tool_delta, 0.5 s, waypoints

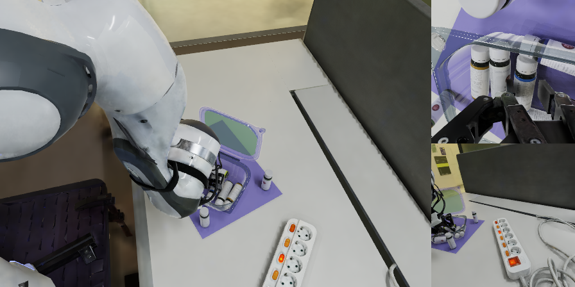R -6 752 447, 42 90 15, -85 33 41, 29. Camera 779, 0 78 62, 100 0 0

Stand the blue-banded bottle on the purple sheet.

R498497489500500500471
